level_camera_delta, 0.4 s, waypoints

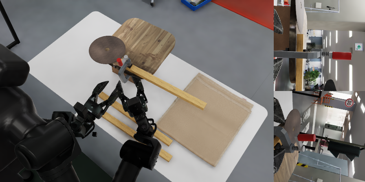R -55 987 696, -31 2 95, 93 -21 31, 49. L -121 1088 738, 55 -15 82, 83 -2 -56, 48. Camera 1270, -1 84 54, 100 1 0

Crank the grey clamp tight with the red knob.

R499501500500500500499 L519495494501502500499
